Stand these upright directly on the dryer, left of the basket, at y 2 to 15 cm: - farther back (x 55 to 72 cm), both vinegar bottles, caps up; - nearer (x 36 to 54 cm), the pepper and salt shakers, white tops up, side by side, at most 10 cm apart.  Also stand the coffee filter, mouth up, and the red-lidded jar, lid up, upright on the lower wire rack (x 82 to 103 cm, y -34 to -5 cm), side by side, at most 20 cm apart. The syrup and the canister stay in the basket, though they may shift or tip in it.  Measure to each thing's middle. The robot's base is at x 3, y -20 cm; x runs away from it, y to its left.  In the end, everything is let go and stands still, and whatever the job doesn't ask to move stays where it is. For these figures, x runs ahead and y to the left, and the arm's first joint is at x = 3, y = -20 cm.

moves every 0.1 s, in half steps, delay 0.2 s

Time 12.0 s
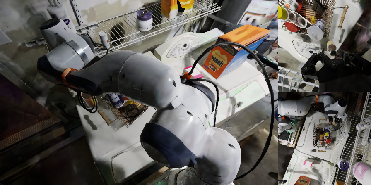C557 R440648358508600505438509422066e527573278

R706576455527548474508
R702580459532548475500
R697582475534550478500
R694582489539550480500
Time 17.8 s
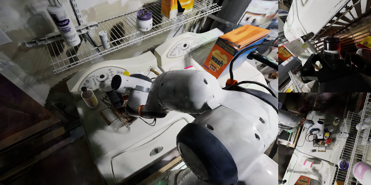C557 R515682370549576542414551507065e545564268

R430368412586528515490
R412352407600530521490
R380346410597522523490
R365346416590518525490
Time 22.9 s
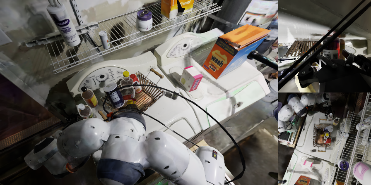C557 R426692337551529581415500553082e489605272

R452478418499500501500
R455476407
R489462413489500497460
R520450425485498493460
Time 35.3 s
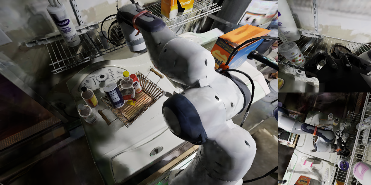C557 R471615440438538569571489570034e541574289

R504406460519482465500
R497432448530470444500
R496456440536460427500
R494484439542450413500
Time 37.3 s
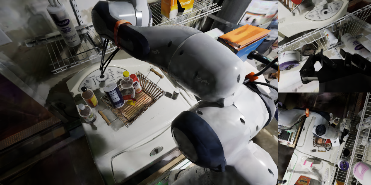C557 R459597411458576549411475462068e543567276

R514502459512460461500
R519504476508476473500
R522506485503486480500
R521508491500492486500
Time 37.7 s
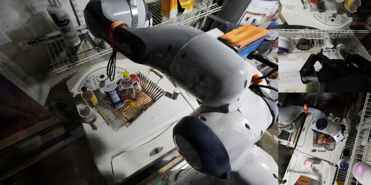C557 R458597405461580546419494441068e543566275

R521506491500496489500
R521506493500498489500
R521504493500498489500
R519504493500498492500
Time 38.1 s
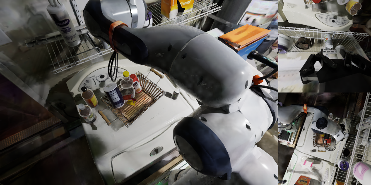C557 R458597405462580545421497439068e543566274

R514500495
R510500496
R506502497
R500504497
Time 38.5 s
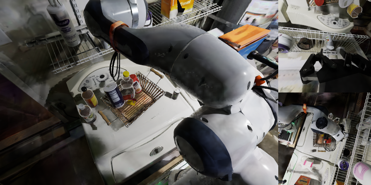C557 R460597404464582545421499438068e544566274

R499504499
R499504499
hold
hold
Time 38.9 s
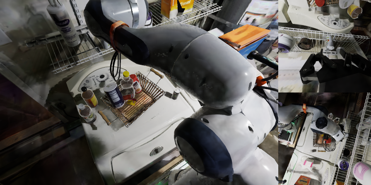C557 R460597404464582545421500438068e544566273

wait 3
R493508504
R487518510
R473542526501500499500
R459564542503502497500
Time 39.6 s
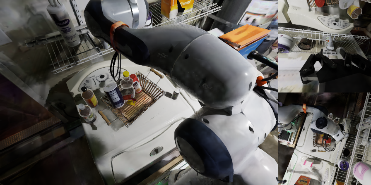C557 R460598404465582544421500438068e543566274

R452578554
R448584561
R455570557
R465550550
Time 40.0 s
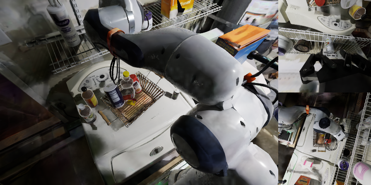C557 R456608407466583545422502437068e541568277

R475524538
R481504529
R484492524
R485490522
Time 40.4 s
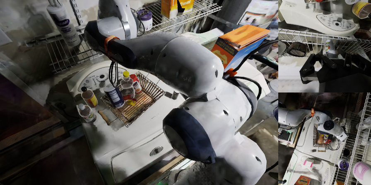C557 R453616410467583544422502437068e539570281

R487492521503502503460
R487496521500502503460
R488498520500502503460
R490502515500502503460
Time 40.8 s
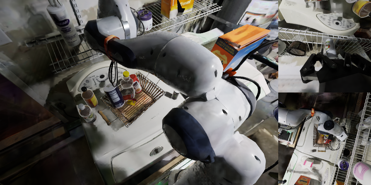C557 R453614411466583545422502438056e539570282

R493502510500502500460
R497502503500500500460
R500502500500500500460
R502502496500500500460
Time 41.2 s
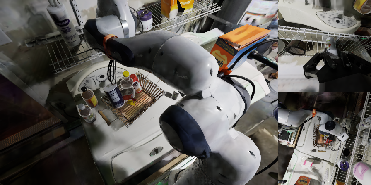C557 R452614414466582546421502439041e538571283

R502502496
R502502496
R502502496
R502502496
R502502496
R502502496
R502502496
R503490492
R503480489
R499468462499504499490
R497458436499506499490
R491460389497514500490
R489470350497520500490
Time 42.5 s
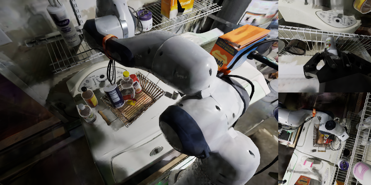C557 R450613412466582547420502440041e538570281

R490496316496530498490
R493516296496536498490
R500548295497542500490
R507572302499546501490
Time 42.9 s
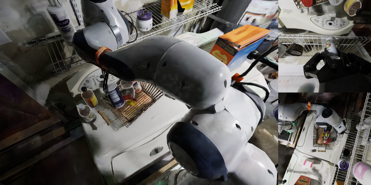C557 R444611392472582550413501450041e541566271

R510586311500542500490
R508588318501536501490
R503584323501526501490
R500578326503518500490
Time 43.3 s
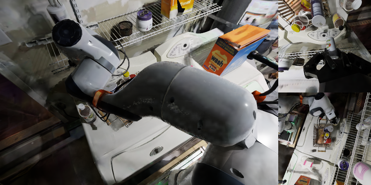C557 R440623363482583553405500468041e546562257

R502586337503512500490
R504596347503510500490
R507614366503508500490
R506628381504506502490
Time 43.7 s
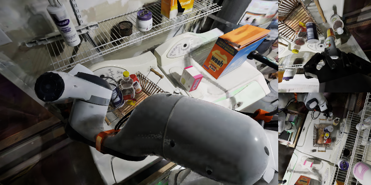C557 R436639336486583554403500475041e549561249

R507640394
R504646402
R499644412
R496638421
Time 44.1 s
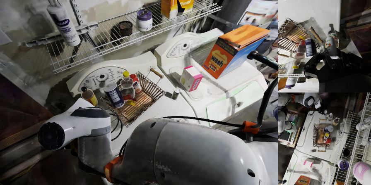C557 R437660318488582556403500477041e547561247

R493616443
R490598460
R488568484
R486548497
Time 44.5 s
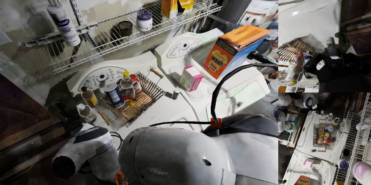C557 R438681306488582556403501477041e542562251

R486524505
R486504508
R486492511
R484484512
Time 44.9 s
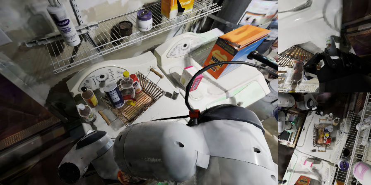C557 R438689304488583555403501478041e538563255

R484484512
R484484512
R487486512
R493492510
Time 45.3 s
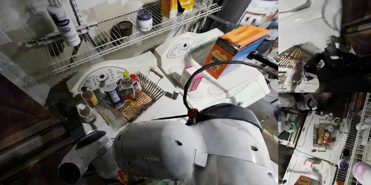C557 R437688304487582555403500478041e537564256

R497496506
hold
hold
hold
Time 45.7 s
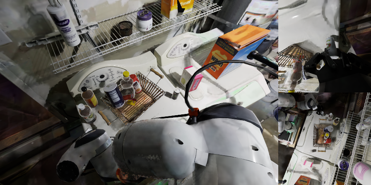C557 R436687306487582556402499478041e537564256

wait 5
R500508500
R501518499
R501526499499498499490
R501532499
R499530499
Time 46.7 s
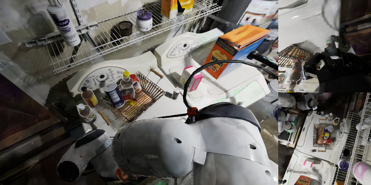C557 R436688305487582556403500477041e537564257

R499528499
R496518498498504504519
R494510500498504504519
R497508500498504504519
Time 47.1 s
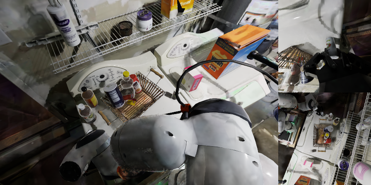C557 R436692305487582555403501476041e535565259

R499508499499502501513
R500496494499502501505
R503484492
R505450482
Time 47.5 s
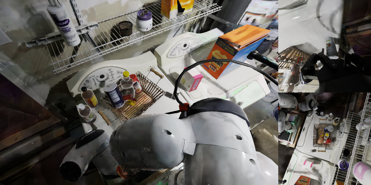C557 R436692305487582555403501476060e535565259

R508418473
R515376481500502503506
R523346492503502503506
R546324519501508504500
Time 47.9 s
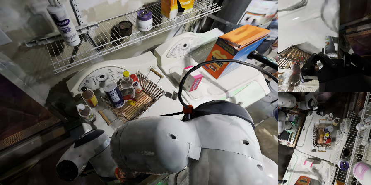C557 R435686304487584553403499477061e539564254

R568318543500514506500
R602340566491526511500
R627368578484536518500
R654420586477550525500
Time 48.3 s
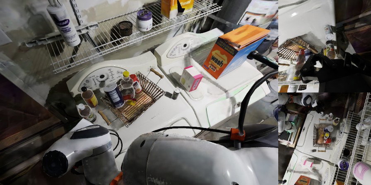C557 R438660310486583554402495483066e551562242

R672462587471560530500
R681502585468568530500
R682522583467572532500
R678532582465576530500
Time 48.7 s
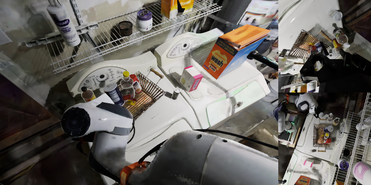C557 R460649327489587547403481513066e563562234

R672536582467578532500
R668536583467582532500
R662536583467584529500
R659536583467586526500
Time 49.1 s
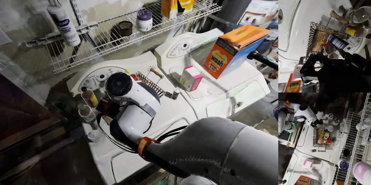C557 R487653343493593537418473551066e566563233

R655536584467586523500
R649536590466586522500
R645536597466588519500
R646538598466590516500
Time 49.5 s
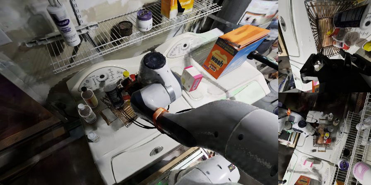C557 R513658357495596527451474583066e565562237

R648540597466590513500
R651544580466590511500
R653546564466590508500
R634544533470580506500
